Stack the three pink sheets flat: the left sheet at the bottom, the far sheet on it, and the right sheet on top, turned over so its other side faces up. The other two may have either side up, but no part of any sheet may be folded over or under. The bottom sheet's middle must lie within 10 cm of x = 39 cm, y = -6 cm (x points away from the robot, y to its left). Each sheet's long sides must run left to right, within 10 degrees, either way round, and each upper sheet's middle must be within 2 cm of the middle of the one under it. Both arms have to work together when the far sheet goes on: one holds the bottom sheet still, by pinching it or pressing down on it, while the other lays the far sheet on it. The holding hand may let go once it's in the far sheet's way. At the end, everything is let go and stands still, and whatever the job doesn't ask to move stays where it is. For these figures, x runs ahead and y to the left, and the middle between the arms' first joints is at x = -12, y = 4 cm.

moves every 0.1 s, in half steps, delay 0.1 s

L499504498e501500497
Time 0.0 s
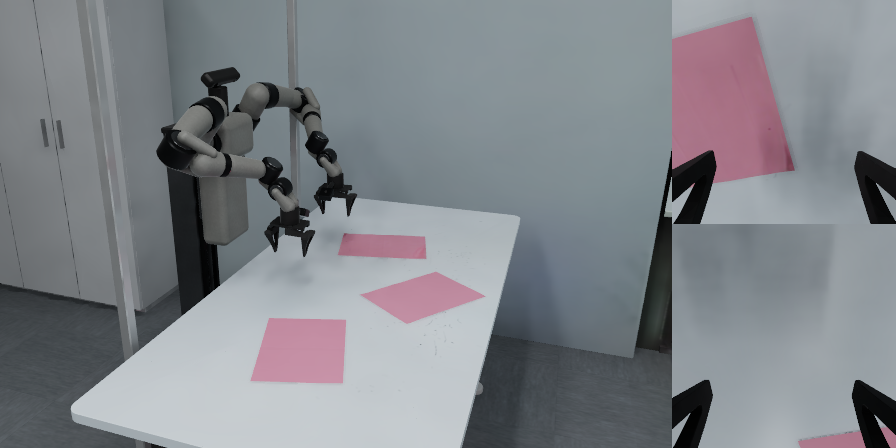C520 R467682671497600503595504469089e401595633 L500680752502600500406501533089e468594821

L494514496499498504500e506498492
L489526493496498508500e510494486
L490532489494496508500e514490478
L492536490496494508500e519486470
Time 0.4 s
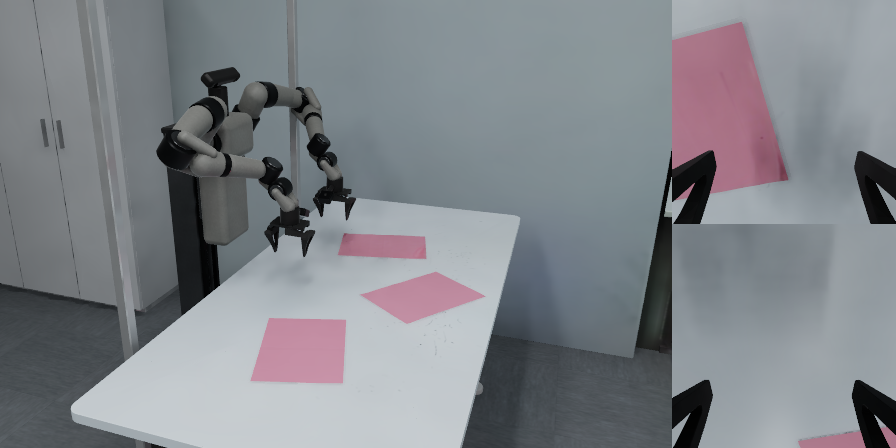C520 R467682671497600503595504469089e401595633 L498684752497600499405498532089e469593819

L499536490498492507500e523482462
L507534495499488503500e521478459
L520528502499486498500e519472457
L529522511502484495500e515470459
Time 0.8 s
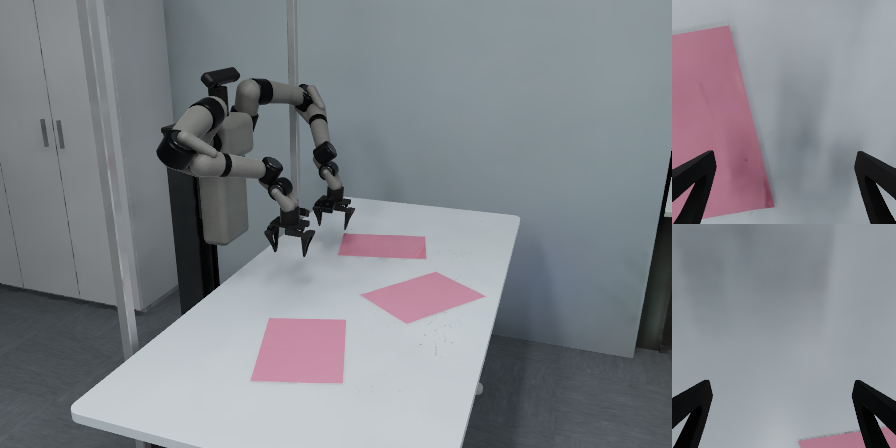C520 R467682671497600503595504469089e401595633 L497692752492600498403493524089e472589813

L539512516503484490500e511470460
L542504517504484488500e509472465
L538500516504486488500e505478473
L526498508501492491500e502486482
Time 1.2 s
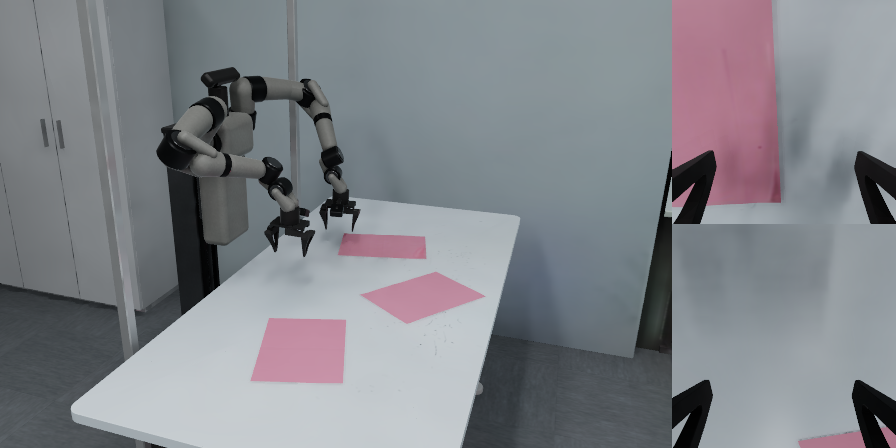C520 R467682671497600503595504469089e401595633 L504695756497600499401497512089e475584806

L511498502e502494493
hold
hold
hold
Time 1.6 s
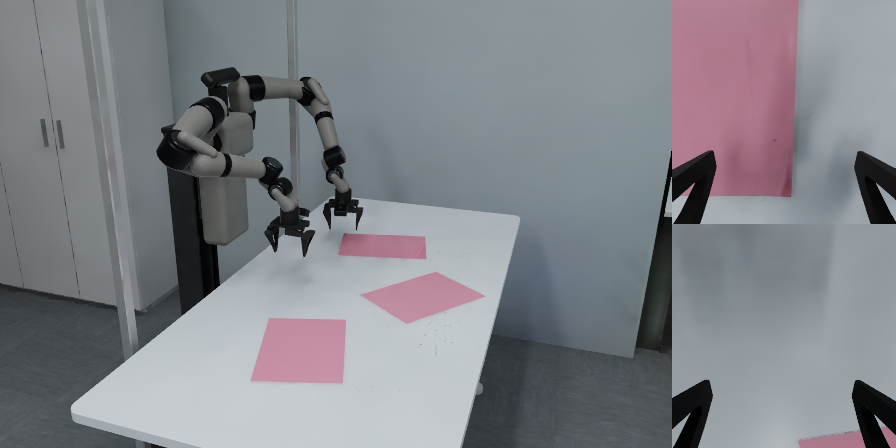C520 R467682671497600503595504469089e402595633 L506695756500600500400500510089e475583804

hold
R519504500499504498500 L500508500500500500491
R538508499496510495500 L500516500500500500491
R570516501493518492489 L498526501501500502479
R591524506492522490489 L494536500501500502484
R611528510494524489485e597562523 L493540498501500502474
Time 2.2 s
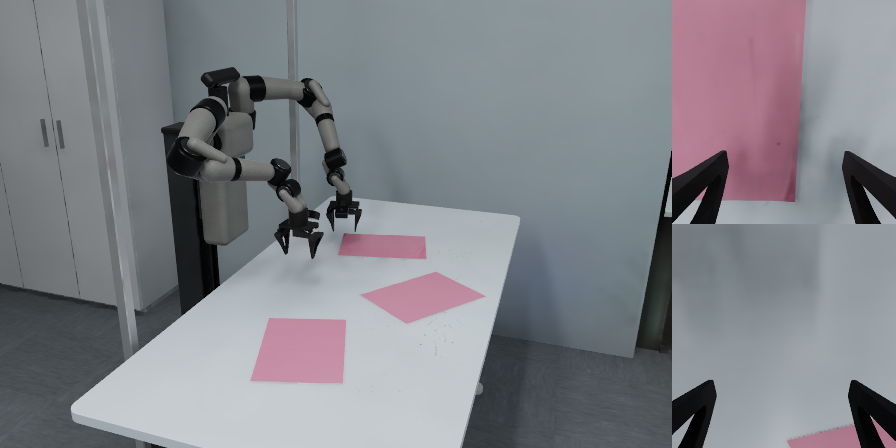C520 R477684669501600499592498461081e409601634 L507698757501600500400501510068e476584803

R618528511493524487491e599562535 L493540498501500502484
R623524512491526486486 L495536498500502500477
R625522513490526484491 L499532496500502500487
R621530513491526486486 L499526496500500500489
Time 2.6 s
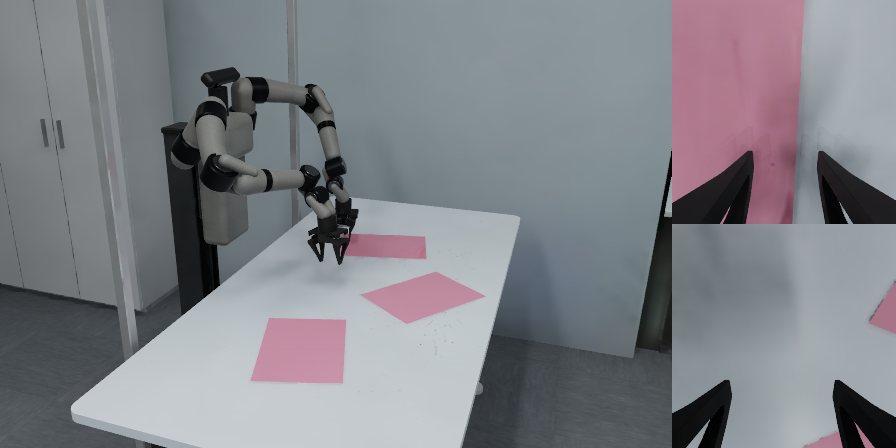C520 R500689669509599491582488444062e428613641 L507705757500600501400500510037e478589802

R620530511489526487491 L499520498
R621526513489526487486 L499518496
R622524516491526486491 L499520498
R613522515491526486488 L499514496498502501470
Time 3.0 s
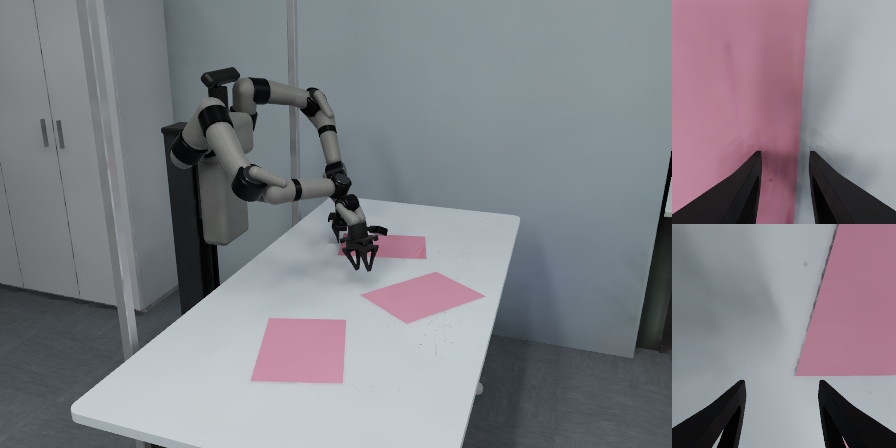C520 R527696668515597479566475429040e447623659 L507709757500600501400500509030e479592801

R606524518492522488493 L499506496498502501470
R582520522495514491492 L493506498499500503483
R559514524497510492500 L496506499500500500492
R532506518498504494500 L494506500500500500492
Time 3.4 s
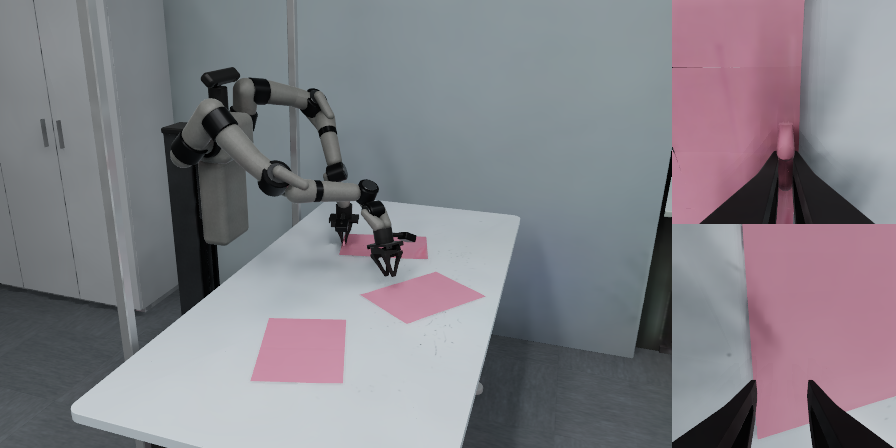C520 R543699668518595473554468423031e458625676 L507709756500600500400500510008e480592801

R508504512 L496506499501500502492
R501502504e503492501 L496504499
Re503492501 L494504500
L496506499
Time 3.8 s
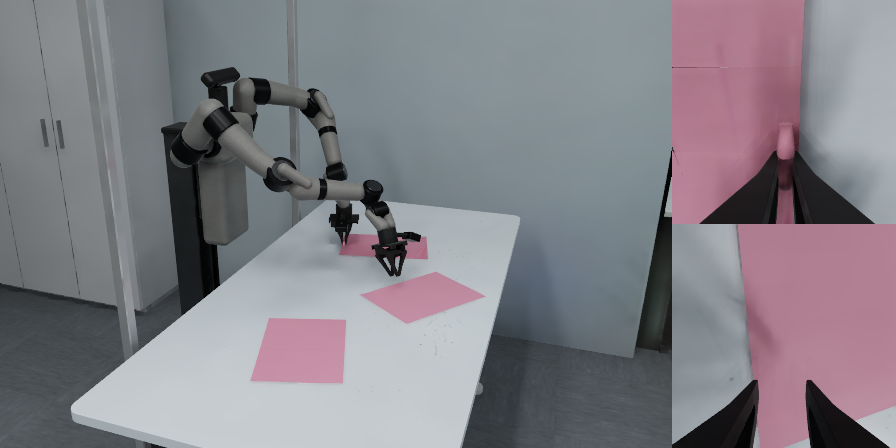C520 R545701670518594472553467422030e460625681 L507709756501600500400501510008e480592801

R504494501 L496506499
R504496501 L494498500
L494490500
L496492499
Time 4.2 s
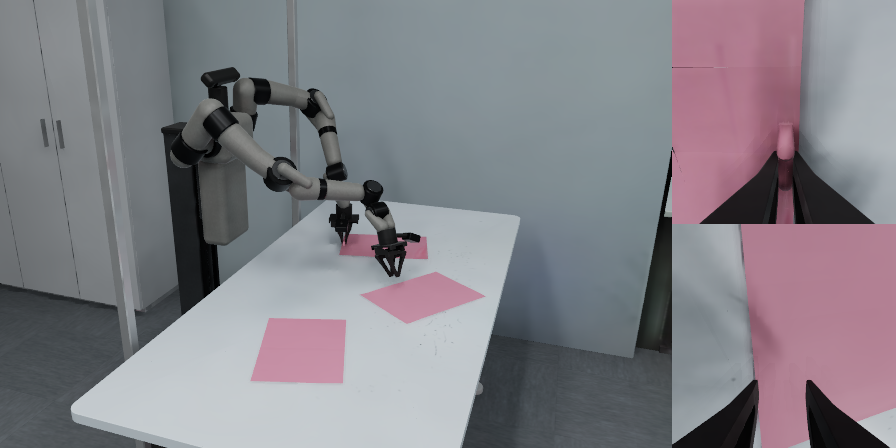C520 R545701670518594473553467422030e461624681 L507709756501600500400501510008e480592801

L496494499
L496496501
L496496501
L496498501
L496498501
hold
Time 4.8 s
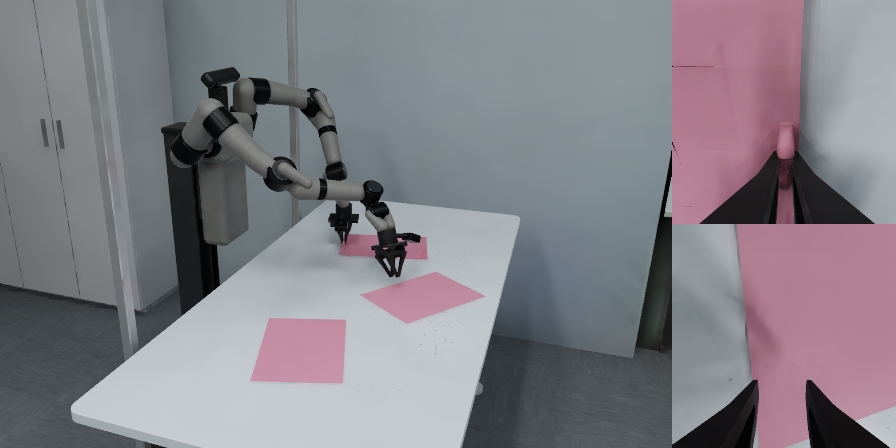C520 R545701670518594472553466422030e461624681 L507708756500600500401500510008e479592801

hold
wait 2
R501516504
R502532506
R500530506
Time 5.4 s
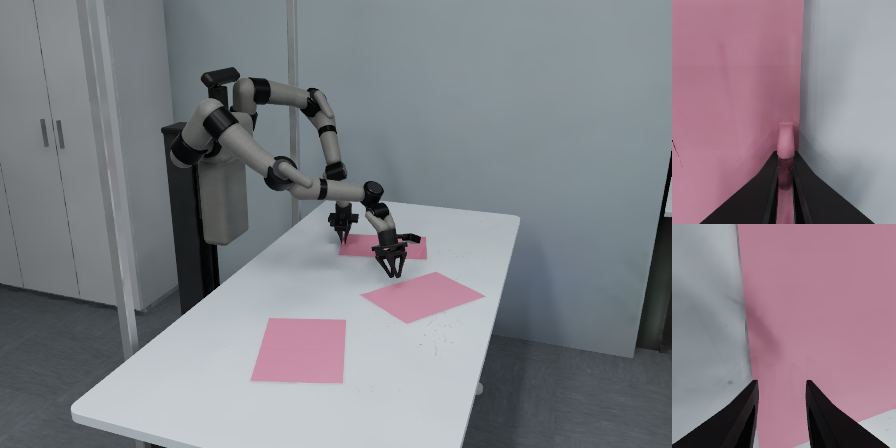C520 R546701670519594472553466423030e461624682 L507708756500600500400500510008e479592801

R494530508
R497526503
R497522499
R497518503503500501492
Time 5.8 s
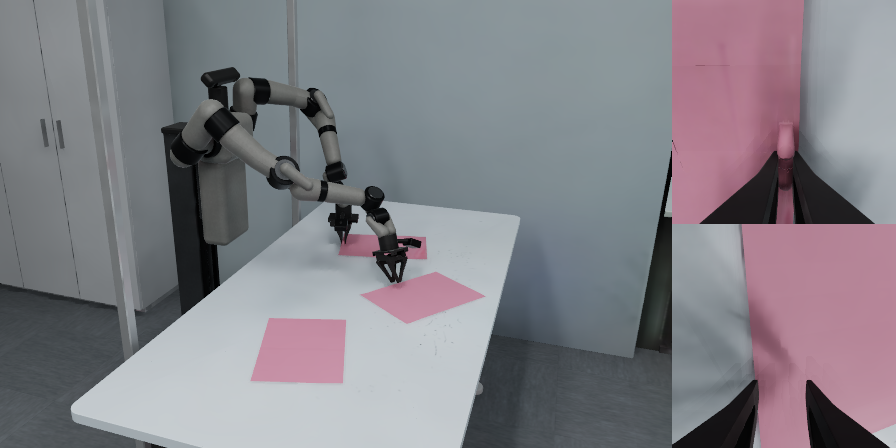C520 R546706671519594472553466423030e462624686 L507708756500600500400500510008e479592801

R496516501503500501492
R496512499501500502474
R494510500501500502478
R495508504501500502491
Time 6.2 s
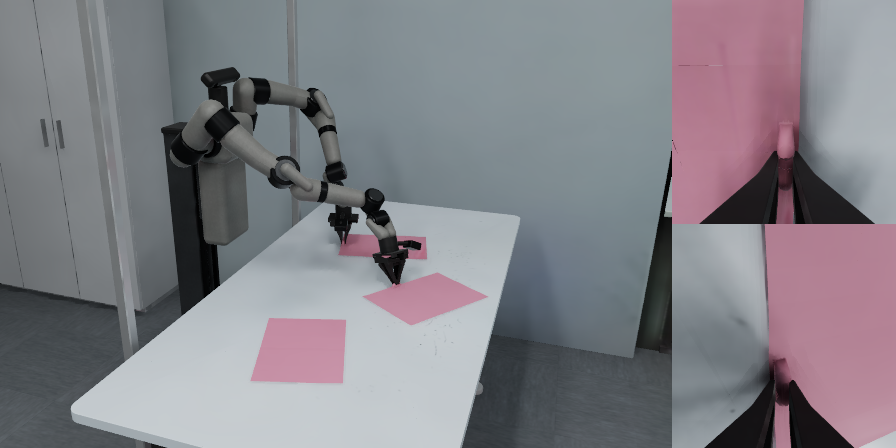C520 R546707670519594472554466423008e463624687 L507708756500600500400500510008e479592801

R494506502503502501494
R496506501503502501494
R496506499503502501494
R495488498
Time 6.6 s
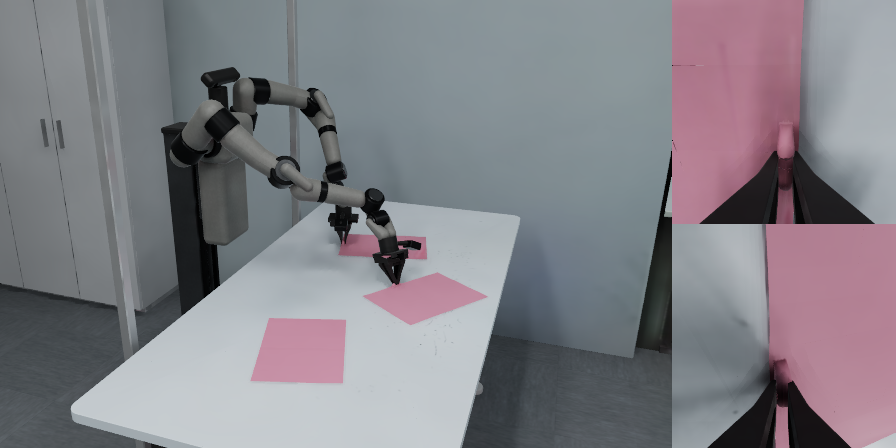C520 R546707671519594472553466423007e462625686 L507708756500600500400500510008e479592801

R495468498500498500494
R493466487500486500494
R498468477497474499494
R491480467498466501494
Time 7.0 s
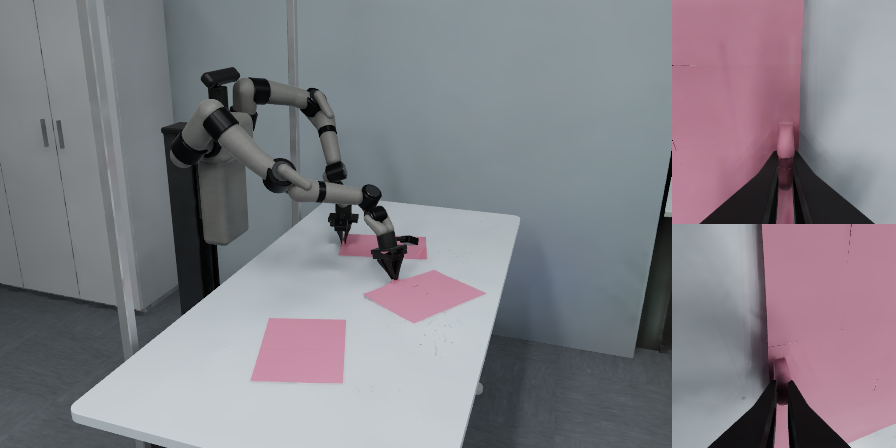C520 R546704672522594474560466427007e459625679 L507708756500600500400500510008e479592801

R489484468501462502494
R488478466500460500494
R491474467498458501494
R491476474498460501494
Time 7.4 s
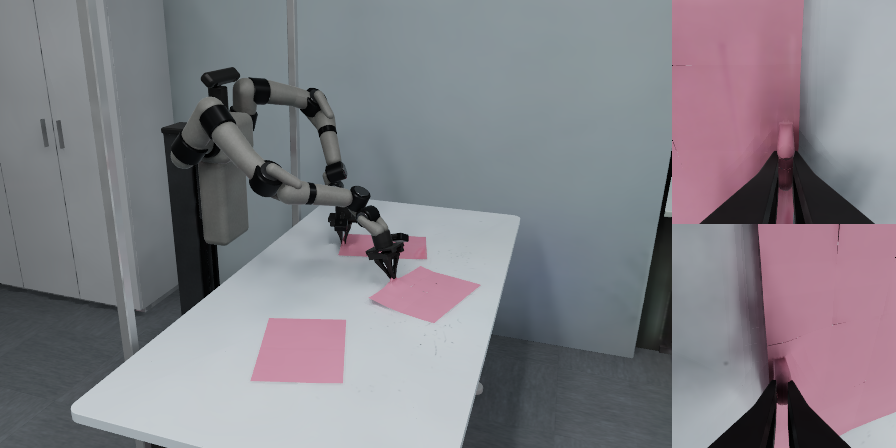C520 R544701668528594481578466447007e452623665 L507708756500600500400500510008e479592801

R493478473500466500494
R495482480500476500494
R494486483500482500494
R497490492500490500494
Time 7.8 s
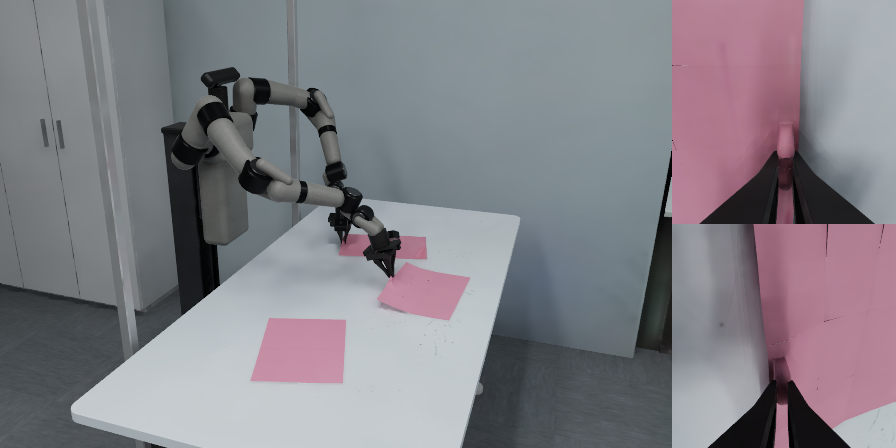C520 R542698665532594488588466465007e447618657 L507708756500600500400500510008e479592801

R501492496
R502494499
R502494499
R501494497
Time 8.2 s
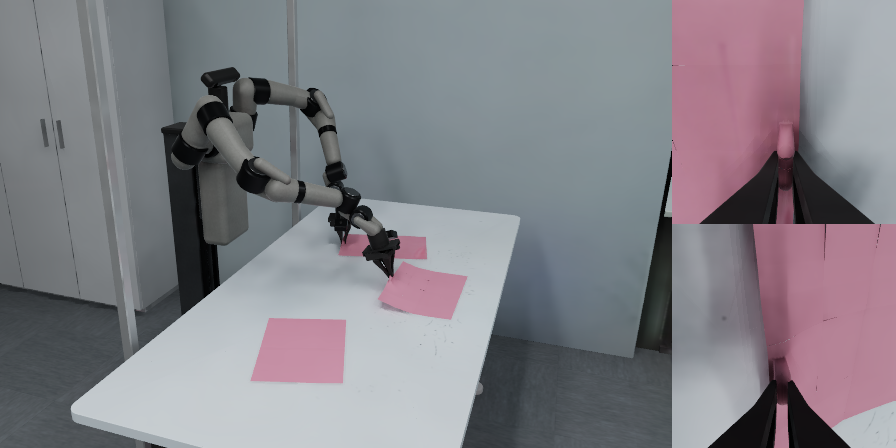C520 R542698664532594489588466468007e446618655 L507708756500600500400500510008e479592801

R501494497
R502496499
hold
hold
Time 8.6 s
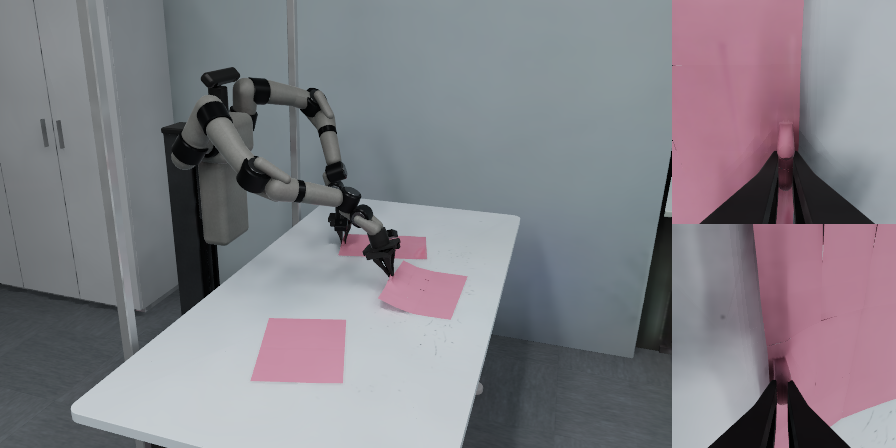C520 R542697664532594489589466468007e446617655 L507708756500600500400500510008e479592801

hold
L500494500500510500492
L500490500500520500492
L503482497497534499492
L503480497497542499492
L503482497499548498492
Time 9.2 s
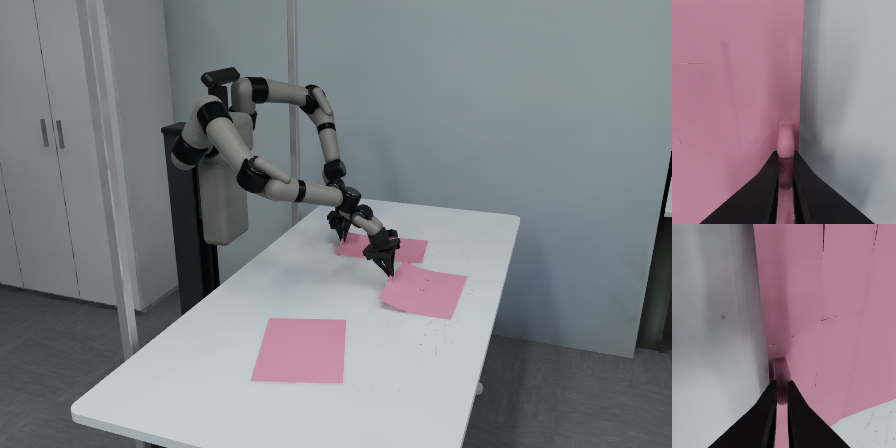C520 R542697664532594489589466468006e446617655 L506706757500600500404500527008e478588801

L505488496499552498492
L504494492500554500492
L507498491500554500492
L514498491499554498492
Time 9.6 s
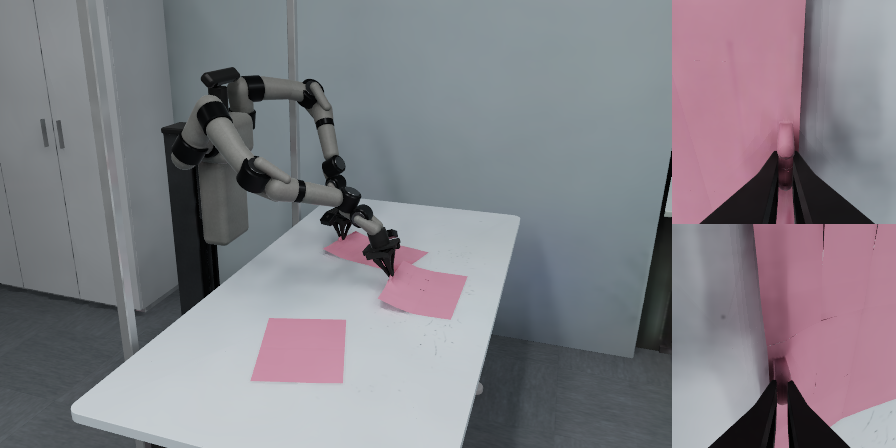C520 R542697664532594489589466468006e446617655 L506704756499600500420500559008e477584800

L513498489499552498492
L514498485502552499492
L515500482502554499492e507506491
L517500477499554498492e509512490
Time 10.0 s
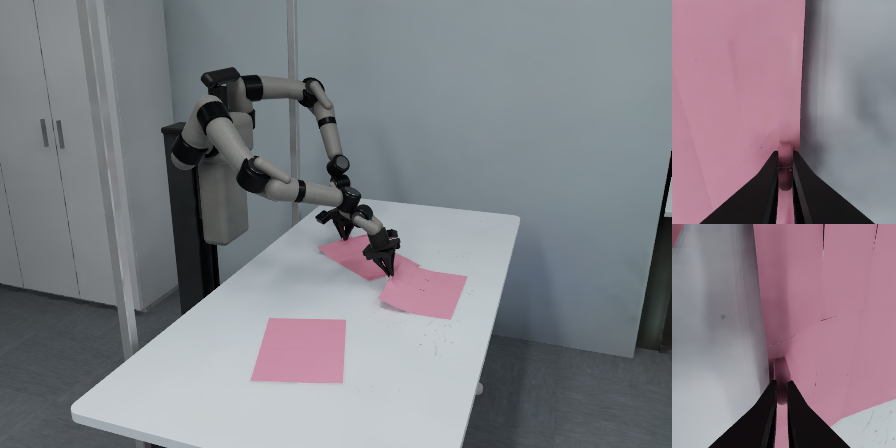C520 R542697664532594489589466468006e446617655 L508704754500600500447500585008e478583797

L518502472498552501492
L521506469501552502492
L525506451500554500492
L534504435498554501492
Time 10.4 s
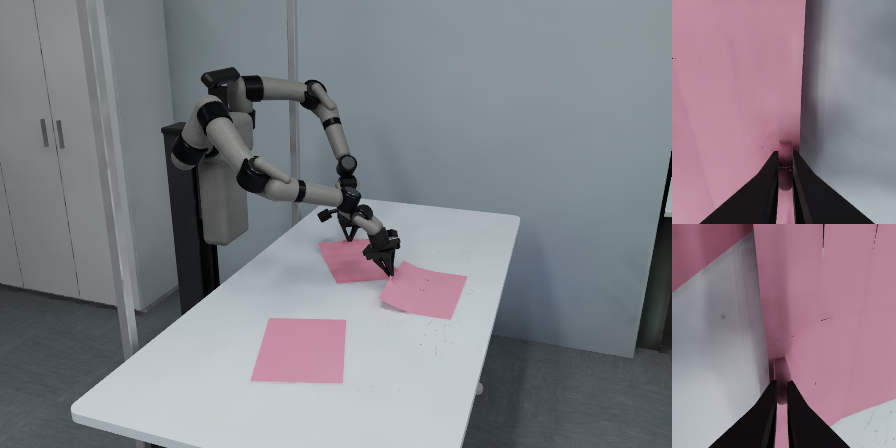C520 R542697664532594489589466468006e446617655 L514703748501600501487499599008e481585790

L537504425499554503492
L540508420498548501492
L540512414498542501492
L529516426499530503492
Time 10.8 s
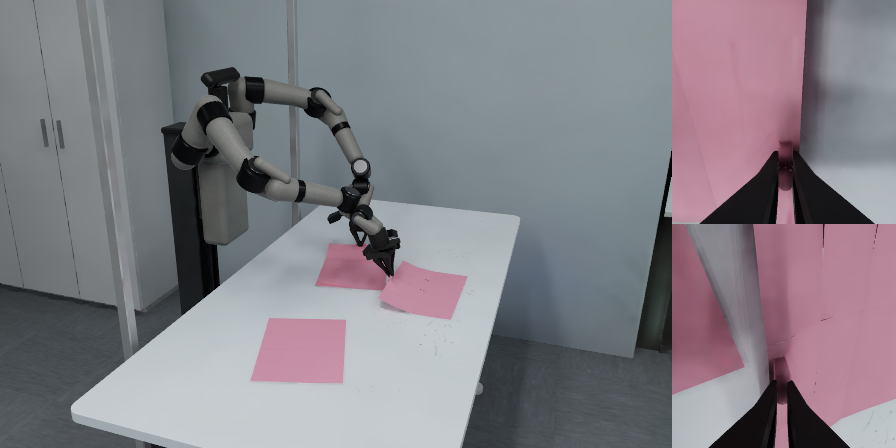C520 R542697664532594489589466468006e446617655 L522703736502600501517499599008e485590780

L524516436499522503492
L519516445499518504492
L520516448499514503492
L504512465499508503492
